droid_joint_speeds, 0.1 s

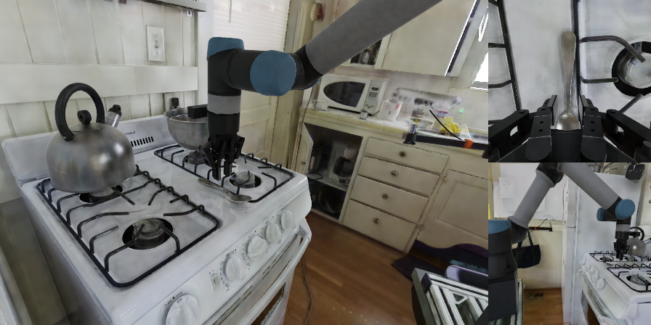R joints -202 -58 94 -127 -90 -1, 645 -116 63, 0 0 -100, -36 -93 0, 28. Camera 406 381 340, 31 -86 -41, -93 -37 6

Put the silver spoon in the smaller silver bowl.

[0.00, 0.02, 0.06, -0.09, 0.00, 0.00, 0.67]
